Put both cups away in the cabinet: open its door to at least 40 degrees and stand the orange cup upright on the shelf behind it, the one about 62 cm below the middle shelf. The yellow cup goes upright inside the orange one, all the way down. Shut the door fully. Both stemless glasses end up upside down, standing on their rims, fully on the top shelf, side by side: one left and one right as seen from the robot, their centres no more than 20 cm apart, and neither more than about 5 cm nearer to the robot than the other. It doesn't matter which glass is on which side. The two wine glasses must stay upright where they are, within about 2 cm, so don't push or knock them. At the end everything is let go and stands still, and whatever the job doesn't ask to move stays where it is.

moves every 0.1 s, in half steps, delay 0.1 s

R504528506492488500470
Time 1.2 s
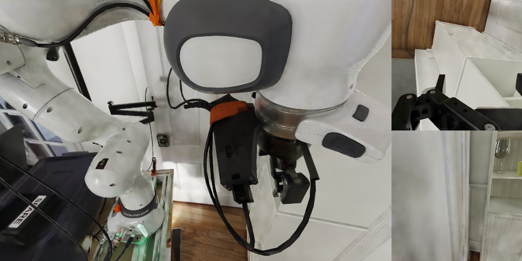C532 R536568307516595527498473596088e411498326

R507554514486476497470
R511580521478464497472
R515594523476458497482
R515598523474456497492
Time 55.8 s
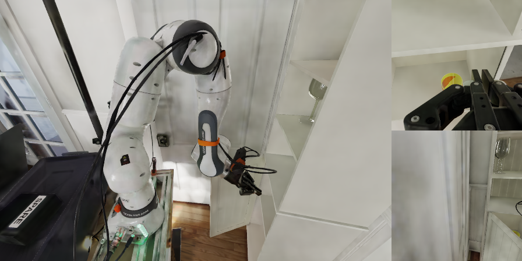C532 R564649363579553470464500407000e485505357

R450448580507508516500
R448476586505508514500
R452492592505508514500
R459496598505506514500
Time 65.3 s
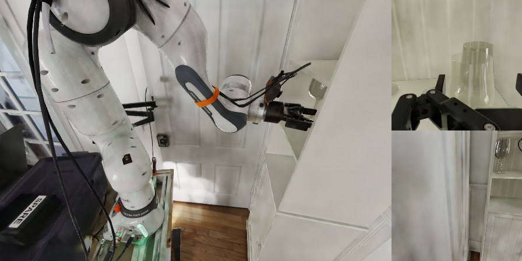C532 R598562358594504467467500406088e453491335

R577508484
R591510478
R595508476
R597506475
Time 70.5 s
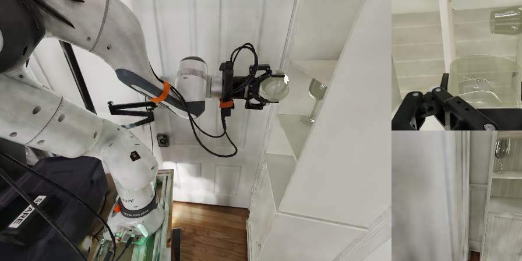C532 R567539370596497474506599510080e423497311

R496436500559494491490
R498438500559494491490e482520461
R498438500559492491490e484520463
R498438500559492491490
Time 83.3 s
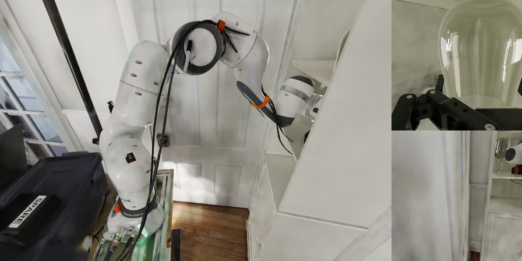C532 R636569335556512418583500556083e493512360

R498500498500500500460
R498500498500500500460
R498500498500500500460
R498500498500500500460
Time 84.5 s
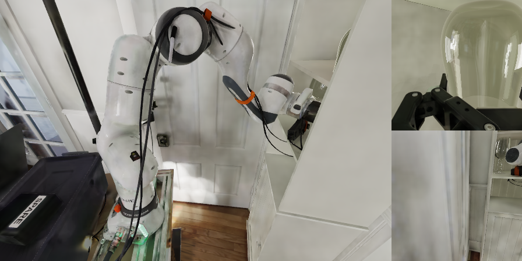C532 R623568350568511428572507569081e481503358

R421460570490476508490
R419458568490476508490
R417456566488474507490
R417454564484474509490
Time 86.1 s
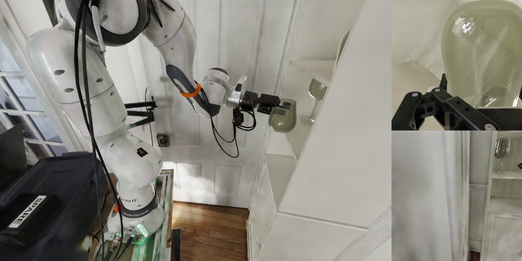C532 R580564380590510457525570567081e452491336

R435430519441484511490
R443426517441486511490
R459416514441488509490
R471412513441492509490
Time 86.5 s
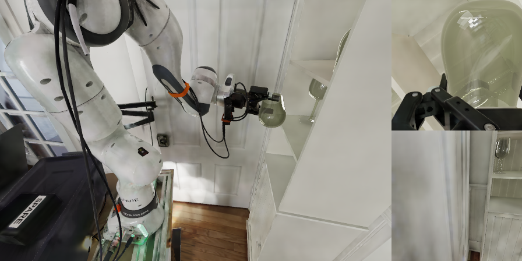C532 R572560384592508462511588547081e446491330

R483406511440494507490
R491404512440496507490
R495402512440496507490
R499400514440496505490
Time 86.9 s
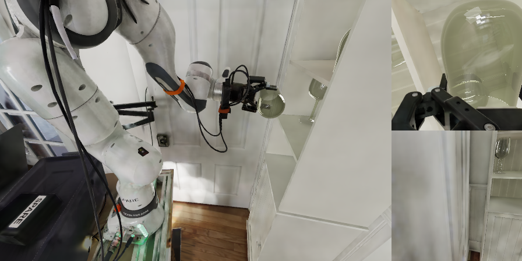C532 R570552386593506465501598517081e443491326

R503396516440496505490
R505394518440496505490
R507394518440496505490
R507396518440496505490
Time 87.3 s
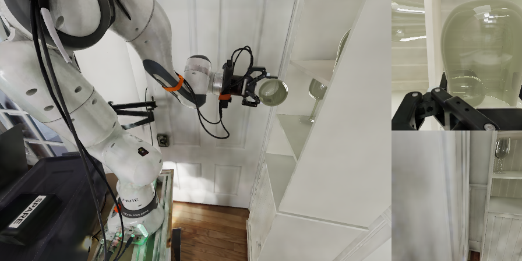C532 R570543388594503467493599489081e441491324

R507396518440494505490
R507398518442494505490
R505414514458496502490
R506432510474496499490
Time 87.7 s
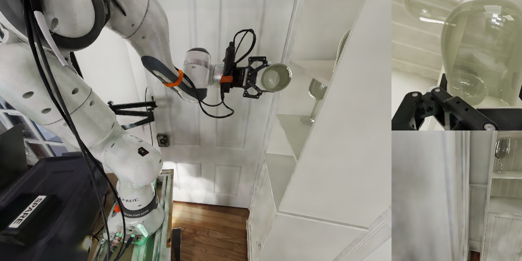C532 R570536390595500469488593465081e440491323

R506446508486498495490
R506454506490498494490
R506454504492498494490
R506454504494498494490
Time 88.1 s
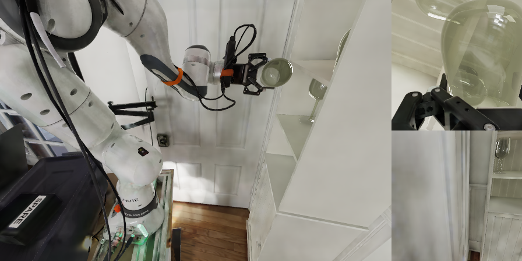C532 R571535391595499469488592462081e439491322

R504460502496500494490
R502472502
R500486500
hold
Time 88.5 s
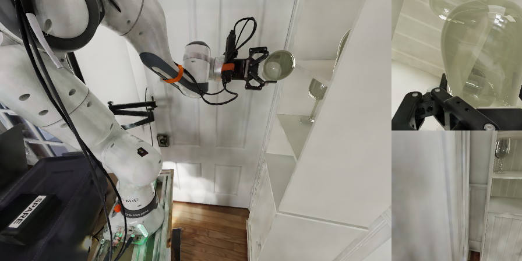C532 R571529391595496470491591460081e439492322

hold
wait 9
R502488504486498505490
R502472510470498509490
R503456514457496512490
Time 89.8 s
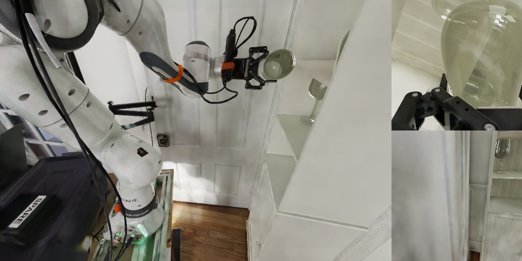C532 R571529391595496470489588455081e438492322

R505444518453494514490
R505438518451492514490
R505438518449492514490
R509442514449494514490
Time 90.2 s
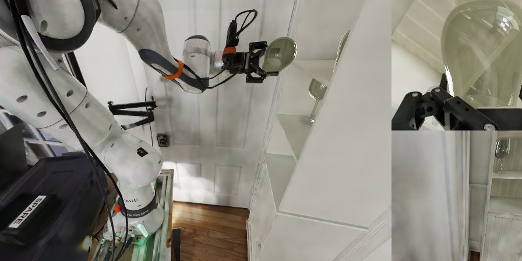C532 R571522394596495473485573434081e437492321

R513446515449494514490
R525454511449496514490
R536460508447496512490
R550470500447498510490
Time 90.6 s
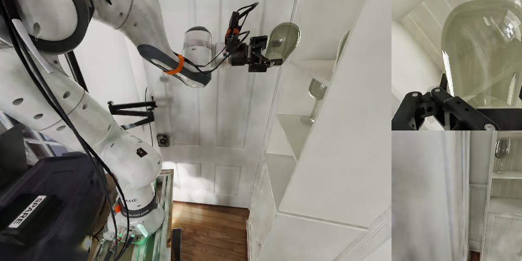C532 R573515395597494476482552416081e437492320

R566480495447500510490
R582492496447502510490
R592498500448504508490
R600500505450504508490
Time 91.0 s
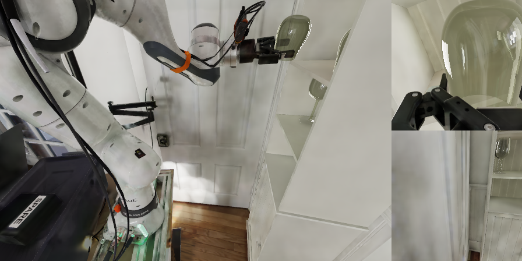C532 R583513392597491477479523405081e440491324

R604502507452504506490
R606502503462502506490
R608504499472500505490
R606508495484500503490
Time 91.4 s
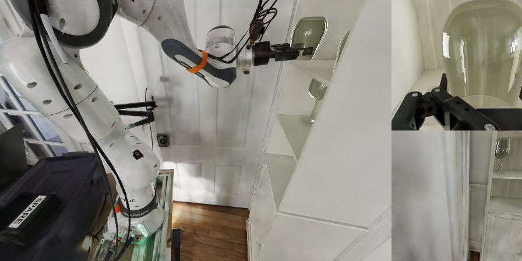C532 R594515391597489477477504403081e446491330

R606512493492500502490
R578530494
R554546493
R532538500
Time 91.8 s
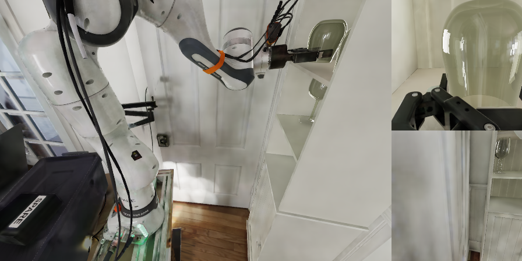C532 R606519387596488476476498403081e452491335

R518522505506496500490
R510512506506496500490
R508512506506496502490
R508512506506498502490
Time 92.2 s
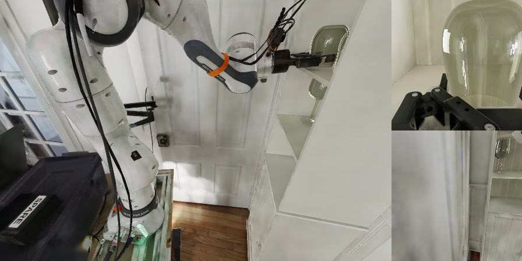C532 R607520387596487477476498403081e453491336

R508512506506498502490
R508508506504498502514
R508506508502498502507
R504504506502498502507
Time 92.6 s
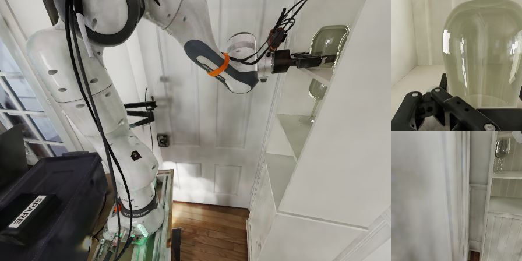C532 R607520388597488477477500403085e454491336

R500502502
R482498501
R466496500
R446496503
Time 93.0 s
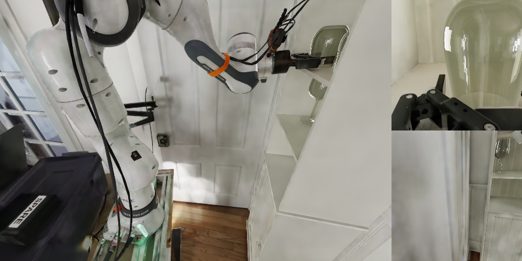C532 R607521388597489478478500402088e453491336

R428496505
R410496502
R396494497
R388490497500506500500
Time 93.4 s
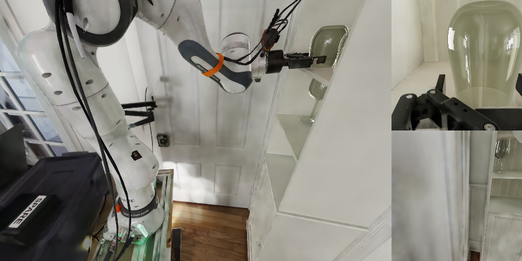C532 R600521391597489480480501402088e449491333

R384484499498506502500
R386468497498506506500
R392452495500508508500
R387432485499508514500
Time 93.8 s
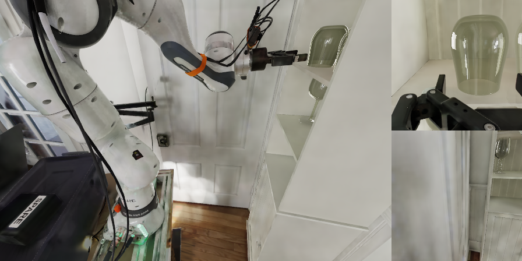C532 R587517394598491481481502402088e441491326

R379418476501508520500
R405440473499506516500
R433464473498504510500e448516454
R463496474496504508500e467510476
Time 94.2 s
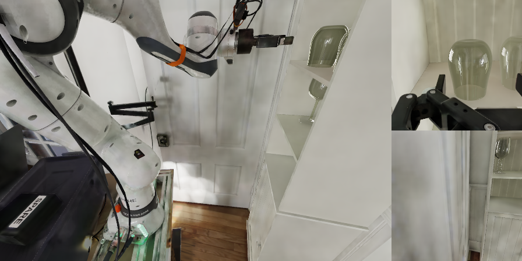C532 R574505394598497480480502402088e434493319

R481516481496506508500
R489520485496506506500
R489514487496504506500
R490508490
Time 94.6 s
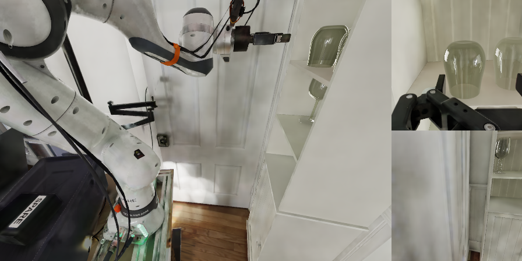C532 R573507393598500479479500402088e431493317

R492502490
R492498492
R494496494
R496496496
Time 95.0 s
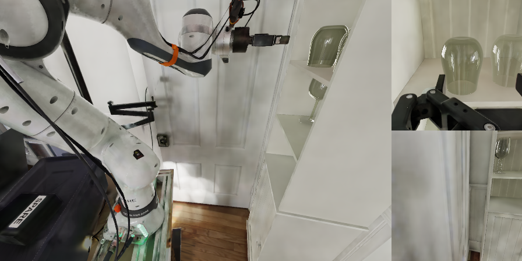C532 R572507392598500478478499402088e430494317

R498498496
hold
hold
hold
